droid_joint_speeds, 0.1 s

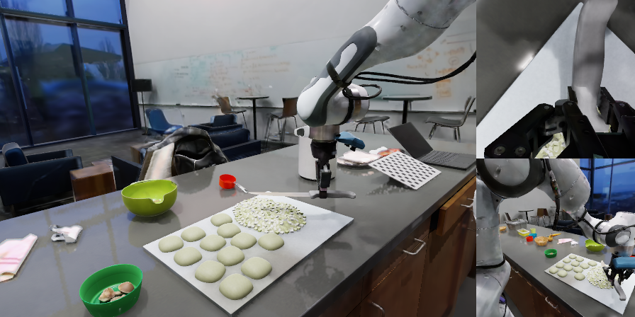R joints -42 8 19 -126 -3 132 -63, 494 -218 94, -2 1 -100, -65 76 3, 29. Camera 51 507 429, 73 -64 -26, -67 -74 -4

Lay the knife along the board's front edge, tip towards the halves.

[-0.01, -0.13, 0.05, -0.20, 0.04, 0.09, -0.71, 0.99]
